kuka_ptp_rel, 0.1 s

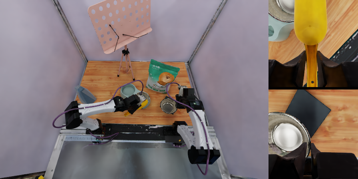R joints 0 43 46 -61 -1 0, 168 -306 139, 52 1 -85, 1 -100 -1, 8. L joints -66 78 56 -36 -9 -11, 141 26 111, 35 -42 -84, -79 -61 -3, 24. Camera -177 9 941, 51 2 -86, 2 -100 -1

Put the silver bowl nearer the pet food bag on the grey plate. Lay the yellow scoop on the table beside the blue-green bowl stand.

R: PTP_REL {A1 -3.72, A2 1.60, A3 -1.37, A4 3.02, A5 -0.64, A6 -1.00}
R: GRIP(0.0)
L: PTP_REL {A1 -0.28, A2 1.54, A3 0.60, A4 1.10, A5 1.30, A6 2.09}
L: GRIP(7.3)
